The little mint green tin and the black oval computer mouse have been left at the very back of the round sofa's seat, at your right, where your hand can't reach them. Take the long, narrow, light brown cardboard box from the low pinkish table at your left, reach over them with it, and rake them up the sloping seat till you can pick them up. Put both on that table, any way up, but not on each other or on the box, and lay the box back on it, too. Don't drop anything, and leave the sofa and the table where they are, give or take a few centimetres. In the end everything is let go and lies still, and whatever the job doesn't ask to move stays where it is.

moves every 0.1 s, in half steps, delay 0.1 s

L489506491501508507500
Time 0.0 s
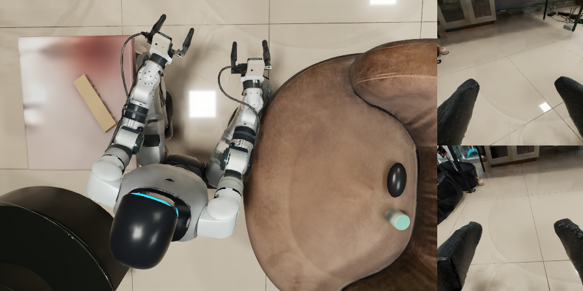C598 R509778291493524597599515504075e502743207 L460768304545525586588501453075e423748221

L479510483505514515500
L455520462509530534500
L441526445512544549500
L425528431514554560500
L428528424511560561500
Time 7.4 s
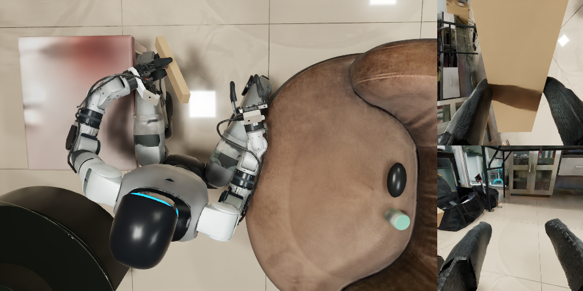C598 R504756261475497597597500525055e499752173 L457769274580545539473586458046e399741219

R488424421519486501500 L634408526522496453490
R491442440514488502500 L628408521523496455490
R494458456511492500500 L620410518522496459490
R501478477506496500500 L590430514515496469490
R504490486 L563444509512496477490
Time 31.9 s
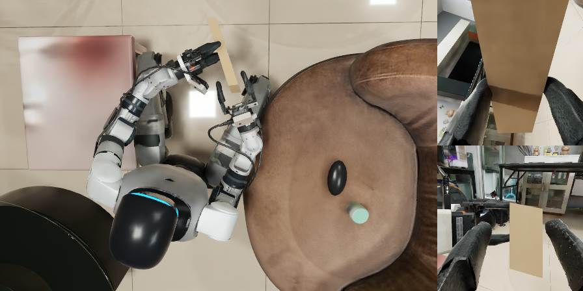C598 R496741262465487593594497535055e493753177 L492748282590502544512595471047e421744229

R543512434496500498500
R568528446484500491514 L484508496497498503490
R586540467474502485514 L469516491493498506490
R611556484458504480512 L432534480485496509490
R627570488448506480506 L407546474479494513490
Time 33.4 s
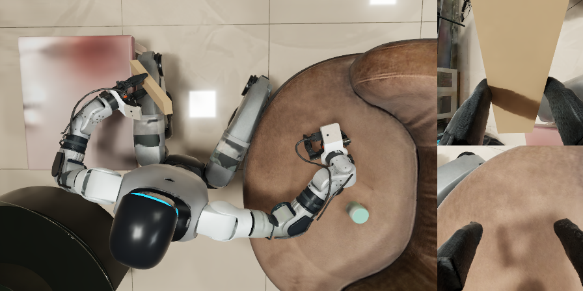C598 R563764219485591539597507522073e535722173 L431776259567559545486570430047e387735199

R573468364438540487500e515420489 L373542436468484534490
R564464364443542487500e508426490 L370544432466482535490
R542470394458534491500 L369546425464480539490
R530480424473526493500 L366548422463478541490
R522482459487516495500 L370552413462478543490
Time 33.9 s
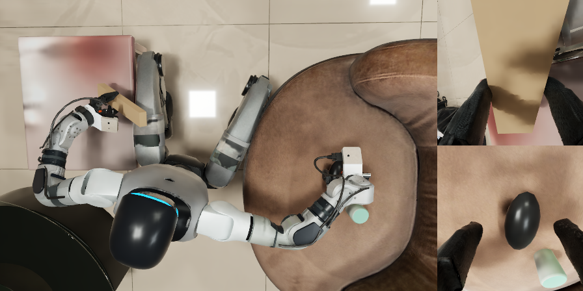C598 R573760195496600502600504499073e537709171 L405785244544583534480546413046e381725191

R517482479494510493500 L372556407463478547490
R515482489499508493500e500476500 L379564395461480551490
R516482494500506494500e500472500 L385568386461478555490
R512484497504506495500 L400574377461478555490
R510490496503506497500 L407574372461478557490
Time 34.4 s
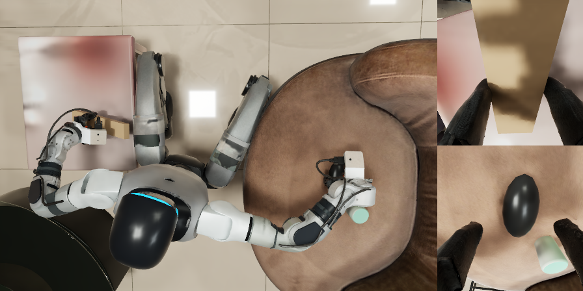C598 R573759192495600499600505496073e537706171 L384798226509598516485518403046e381722185

R512486497502504494500 L428556394467484547490
R510488502504502495500 L440538412474490537490
R504494502 L457518438481496525490
L470508453485498515490
L478504465488498508490
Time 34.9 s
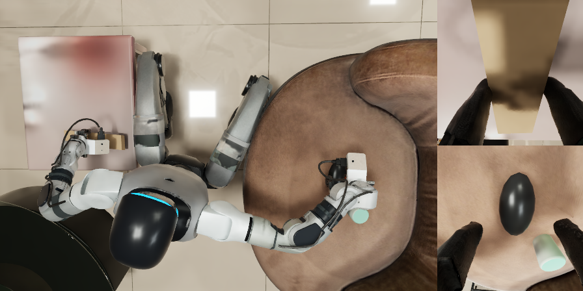C598 R575757192498600500600502494073e537705171 L377806215489599505491504401046e384725182

L481502468491500507490
L481502468491500507490
L480502465489500506490
L483502473491500505490
L488500482494500504490
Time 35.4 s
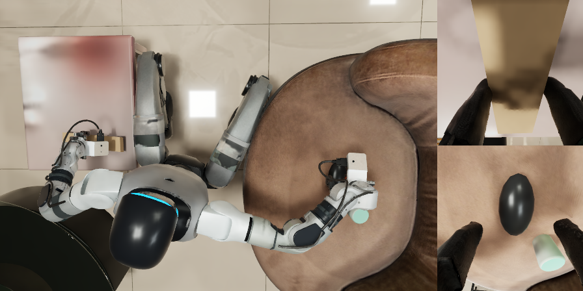C598 R575757192498600500600502494073e537705171 L375807212487599502491501400046e384725182

L493498491
L498498495
hold
hold
hold
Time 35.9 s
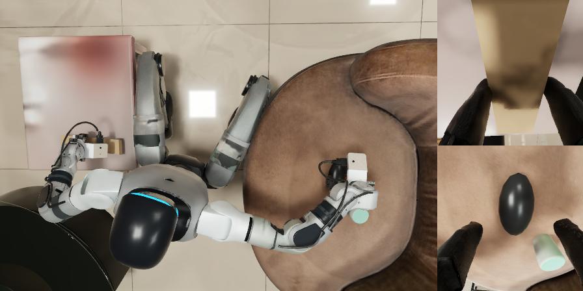C598 R575757192498600500600502494073e537706171 L375806211486599501491499400046e384725182

hold
R502514501 L499508502
R504530500 L499514502
R504550502 L497524501
R507564499 L500532500
R504564500 L501530498
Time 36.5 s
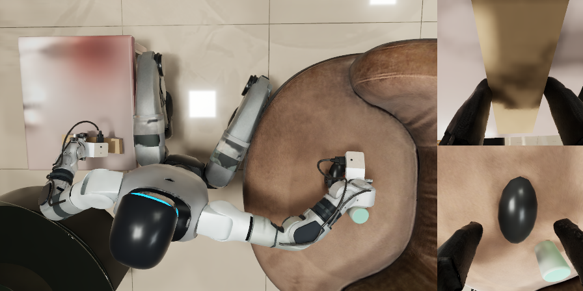C598 R575765193497600501600503494073e537709172 L374810211485599501491499400046e384727183

R505558498 L500524496
R503544497 L500516496
R503536499 L501512498
R501522498 L502506501
R500514500 L504504502
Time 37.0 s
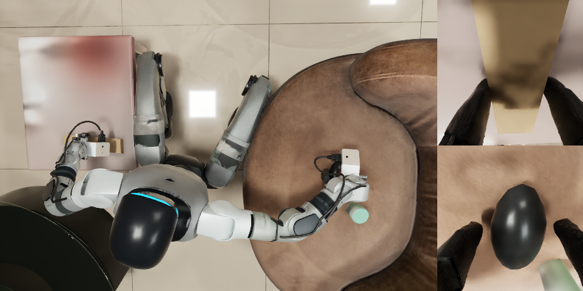C598 R575774192498600501600502493073e537715174 L374813211485599500491498400046e385730184

R500508500498500499460 L504502502501500498529
R497508501497500501460 L503502503501500498529
R497506501497500501460 L503502503501500498523
R497504501499498502460 L501502503501500498505
R497504501500498500460
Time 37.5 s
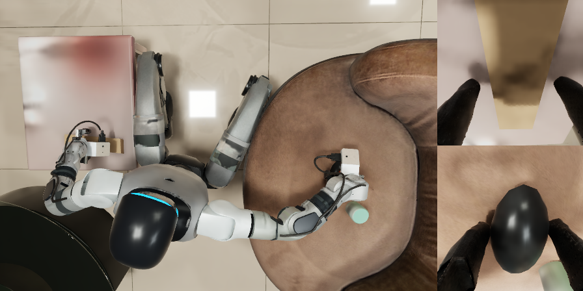C598 R576775192498600500600502493057e537716175 L374813211486599500490499400074e385730185

R497504501500498500460
R497504501
R498504499
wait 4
R496490500 L503486499
R492476499 L504472500
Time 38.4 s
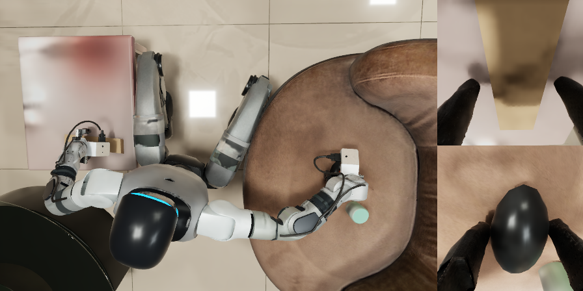C598 R576775192499600500600501494057e537715174 L374813211486599500490499401074e385729185

R483452521507494503490 L522452516500498494500
R478430547516488503490 L535440534501496487500
R466428590529472504490 L568448566503492473500
R455438618538462507490 L592462591502490460500
R440450637545454510490 L609466602500492448500
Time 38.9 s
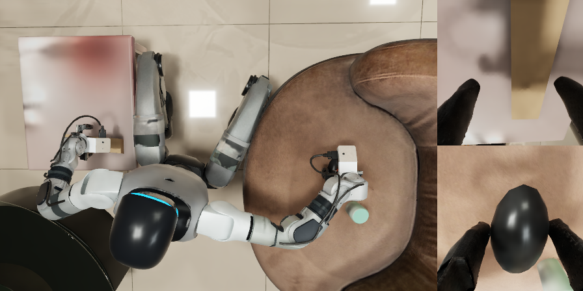C598 R570765202495599510600505507057e537712172 L385803220500600500493500400074e383726186

R436456642550450510490 L614462600498494443500
R419462635551446513490 L616450590496498442500
R411462629553446514490e500514520 L616438586494500441500
R399460620554446516490 L618424576495506439500
R389460614554444521490 L620416570498508438500
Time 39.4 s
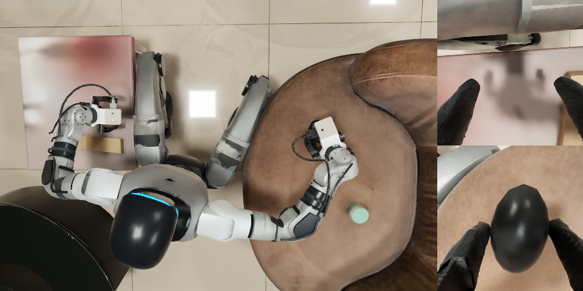C598 R552759230474588539589506546057e537716176 L410792241542591497493500400074e385733199

R377462600555446523490 L621408558500512437500
R372458592557448524490 L624404550503512436500
R365452578558450527490 L626398542506516435500
R361450567559452529490 L624394539506518435500e525510554
R357446555558454531490 L624388535509520432500e528508557
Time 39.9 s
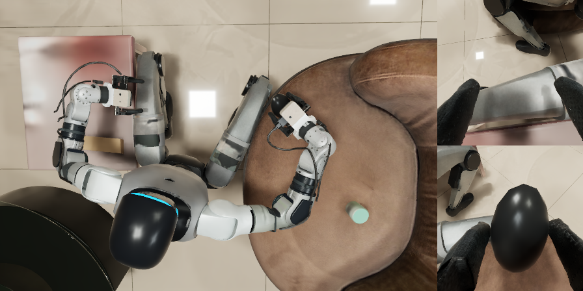C598 R523756248439561551564500577057e533726181 L437771253579561493485508401074e391738211

R355444545558456533490 L621386527511522433500
R352442531555458534490 L618386524514520432500
R350440521555458534490 L611386521515522435500
R356436513551462533490 L581410514512518451500
R362438509549462534490 L554432510510514465500e528496536
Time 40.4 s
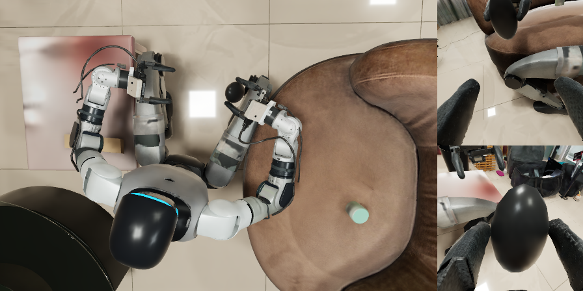C598 R490748254413522544541483590057e525738187 L461749259597520483479525405074e400741221

R394448503539472525490 L529462504506508481500e506488522
R426460501530480517490 L517476501505504489500
R463474500517488507490 L509482499505502493500
R482480501512494503490 L508480501505502493500
R494484500508496501490 L506482500504502495500
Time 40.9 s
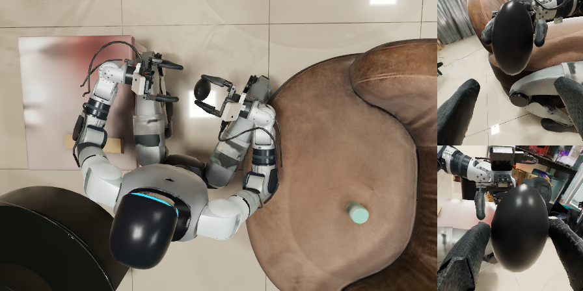C598 R475743255406505535532473591057e518743192 L463746259597514481478527406074e402740225

R492482499508496501490 L506482500504502495500
R494482500506496502490 L506486500504502495500
R492482499506496502490 L504490502
R494484498506496502490 L502494501
R496488498
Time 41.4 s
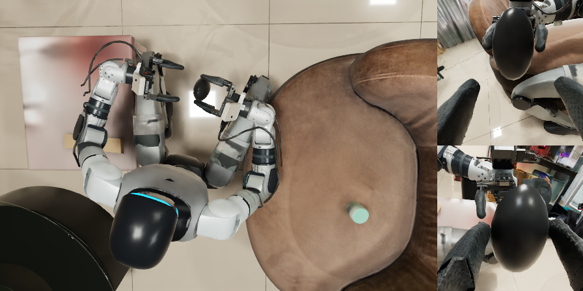C598 R475742255406504534531471590057e518743193 L464744259597513480477529407074e402740225

R498492499
R498496499
hold
hold
hold
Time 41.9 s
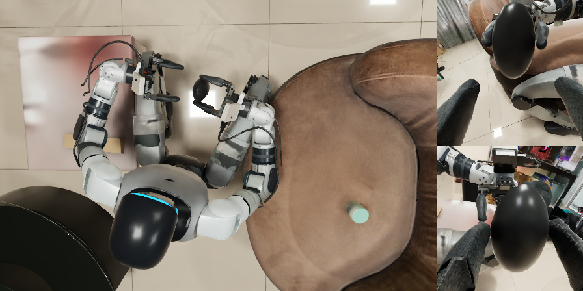C598 R475741255406503533531470590057e518743193 L464744259597512480477529407074e403740225

hold
L512500498
L523500497501500503500
L544504494
L557512487501500507500
L560514486501500507500
L556516487501500507500
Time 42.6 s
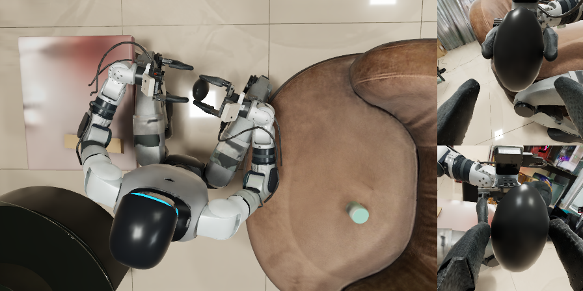C598 R475741255406503533531470590057e518743193 L473743257597512481478530407074e406741226

L543516490
L534516492
L519512495
L512510497
L505510498500500504460
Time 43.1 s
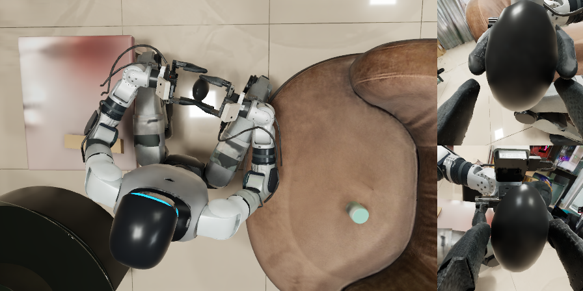C598 R475741255406503533531470590057e518743193 L479744256597513481478530407074e409742227

L505508498500500504460
L503508497501500503460
L504508500501500503460
L503506497501500503460
L503506499501500503460
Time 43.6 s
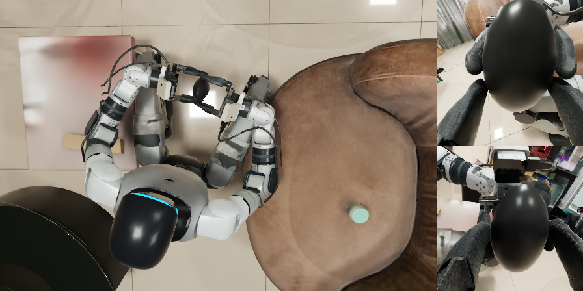C598 R475741255406503534531470590057e518743193 L480745256597513481477530407058e409742227

L503506499
L501504498
L501504498
L501504498
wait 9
R500498500500500500518
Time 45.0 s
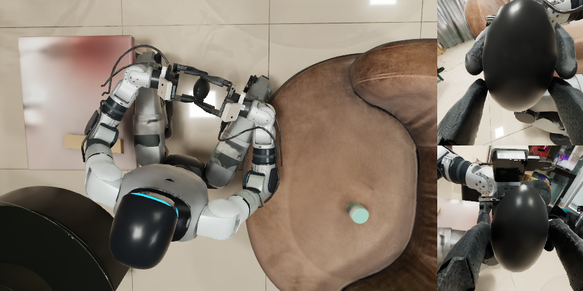C598 R475741255406504534531470590057e518743193 L480745256597514481478530407058e409742227

R500498500500500500518
R500500500500500500514
R508508506 L497494501
R508508506 L497494501
R507506503 L497494501
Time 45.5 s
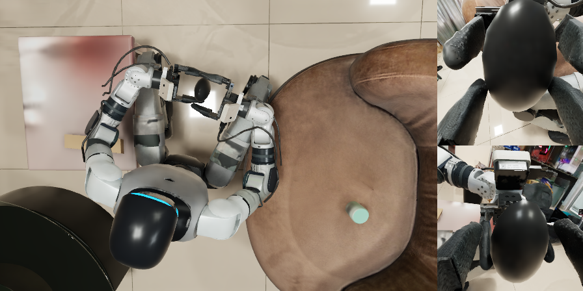C598 R474740255405502532530470591073e518743193 L480746256597516481477530407058e409742227

R504504502 L497494501
R517502496 L481502503499498502490
R530502491 L464510502501496507490
R563506474495514502500 L430538501503490523490
R587510463492524508500 L405558499507486535490
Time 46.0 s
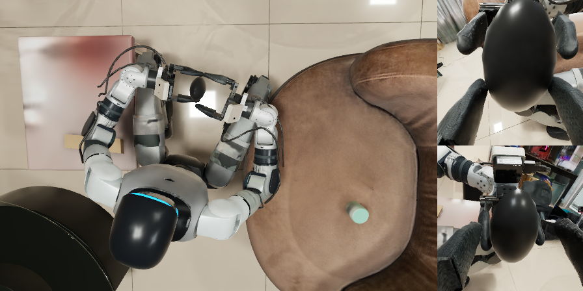C598 R480742253407504535533471590073e519742188 L474749256596521483478529407058e404741224

R607516447489544511500 L384580497508484547490
R615516442488556512500 L379588494512484555490
R622516437485566511500 L373588492510484559490
R623512435485568509500 L369586491510484559490
R623510430485568509500 L366582489509486560490
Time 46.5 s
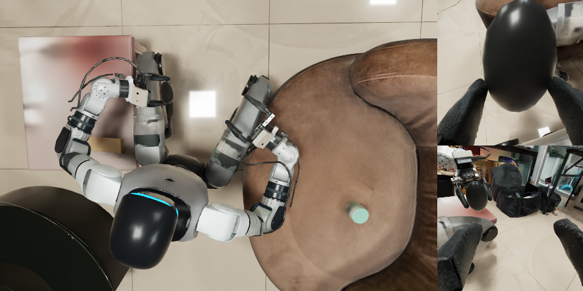C598 R505749239429507570569489571073e520739165 L446768254581558496479523405058e390735215

R624508427484568508500 L360580487509488562490
R625508420482568507500 L357576485506490563490
R623508415480566507500 L354576482503490564490
R621508408480564507500 L348576475502490566490
R618506404477564508500 L344576469502492568490
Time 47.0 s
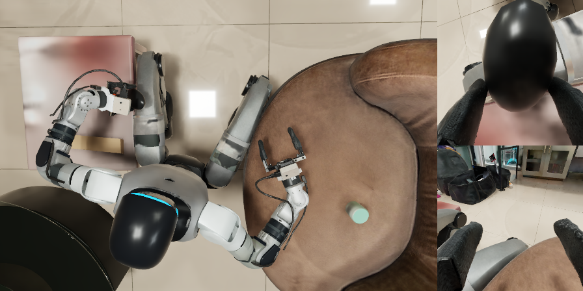C598 R531753221471517594595502530073e514731145 L417786248547588502477515404058e382727208

R618508396476564510500 L342574462499492569490
R616508390474564511500 L343576455498494571490
R614506383474564511500 L345572446496494570490
R610506379473562513500 L346566444496496570490
R607504374473562513500 L376550450496498557490
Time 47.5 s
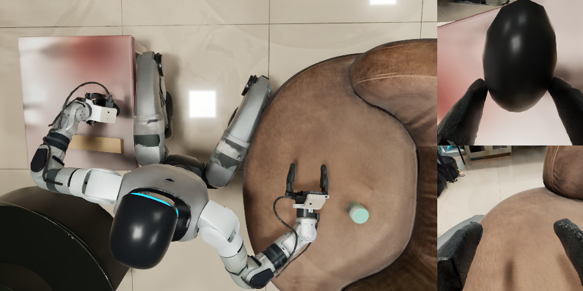C598 R552755201509532594599511487073e510723137 L390800241506600504477506403058e381725204

R605502369472562514500 L403536457495500543490
R599504364471564516500 L439518470495500526490
R596506360471564518500 L461508479496500516490
R588510359470566520500 L475502487496500509490
R581512358469566522500 L478502486496502509490
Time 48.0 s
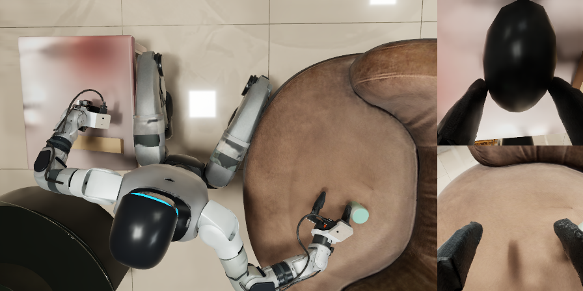C598 R575757174544555571579515440073e512715136 L378805237487599503478500403058e381727203

R560510382475554518500 L478502484496502509490
R541508407481542514500 L480502485496502509490
R521502439488524508500 L483500489498500506490
R512498462492512503500 L488500493
R505494474494506500500 L493500495
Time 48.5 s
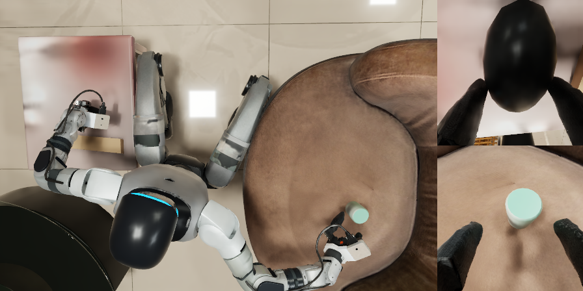C598 R584760160553566553560515421073e516712138 L376806236484599502477498403058e381727203

R502494479496504500500 L496498500
R501494481494504500500
R502494479494506500500
R502494486
R501498492
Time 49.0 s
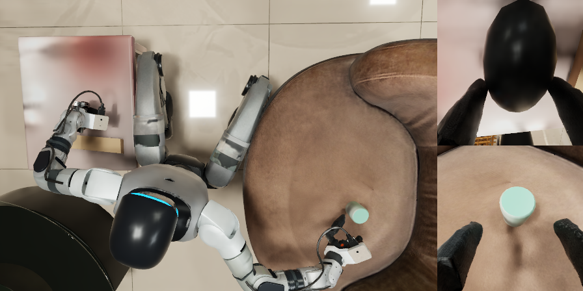C598 R584759157554567551558513420073e516711138 L376806235483599502477498403058e381726203

R500498496
R500500496
hold
hold
hold
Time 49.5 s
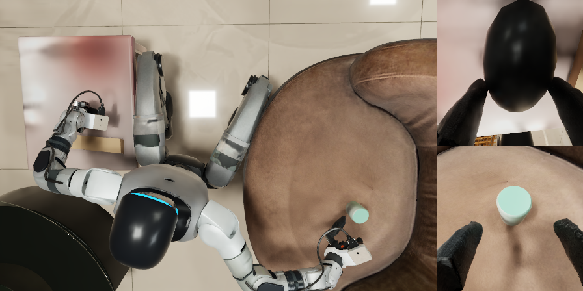C598 R584759157555567550558513420073e516711138 L376806235483599502477498403058e381727203

R504506506498510506500 L502508501
R507512514495522513500 L503514499
R516526529494534519500 L502524496499500502490
R520536539493540523500 L503532493
R524544532495528517500 L502530494
R523550518495514513500 L499526493
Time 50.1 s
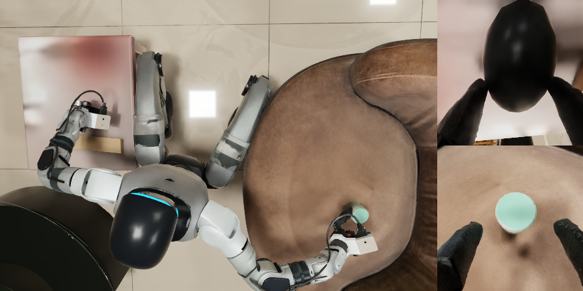C598 R588764164556575536538516409073e521713142 L376810236483598502478499403058e383729204

R523546503493506506500 L499518493
R520540498492502503500 L500514494
R512526498 L502508494
R508516497 L503506497
R503506499496496498460 L505504498500500500518
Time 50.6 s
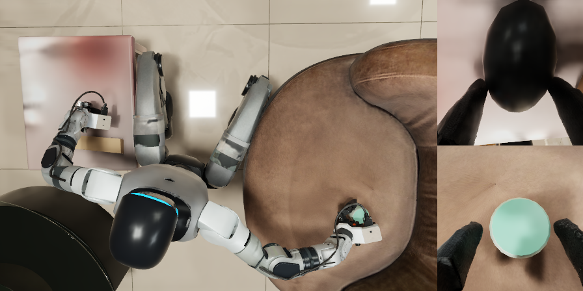C598 R592772164555577532533516407073e526717149 L376812235482598502478498403058e384731205

R503502503496496498460 L505504498499500502518
R502500505498496499460 L505504498500502500514
R500500504498498499460 L503504497
R500500504498498499460 L503502497
R500500506498498499460
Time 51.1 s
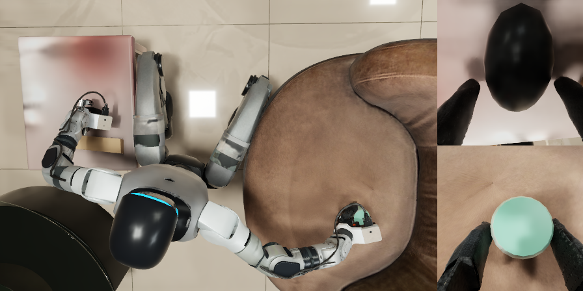C598 R593772164555577532533515407051e526717149 L376812235483598502477498403074e384731204

R500500504
R500500504
hold
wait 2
R497486501 L503486499
R493474501 L504472500
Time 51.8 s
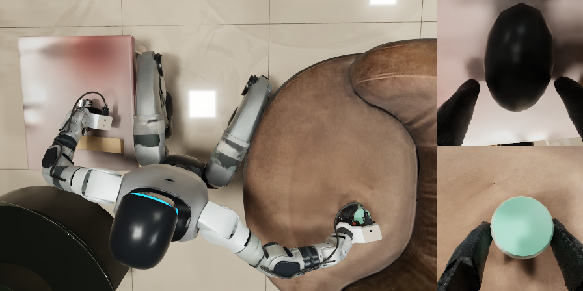C598 R592772165555577532534514407051e526716148 L376812235482598503476499403074e383730204

R481446525509490499490 L525446513501498492500
R474422552519480497490 L546430526504496484500
R453420591533464499490 L586428549509500463500
R439426620546452500490 L613434567514502447500
R422444634551444502490 L631438575517504433500
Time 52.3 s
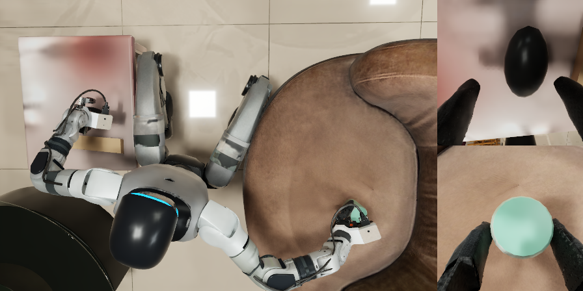C598 R584759175546573550551525417051e522713143 L387800240498600505475504403074e380725203

R415456635551442502490 L640436579520506428500
R405468632550444504490 L643428573523510425500
R399478627549446508490 L642422564524512423500
R391488619545448510490 L638412549526514424500
R387492613543448512490 L638402543528514423500
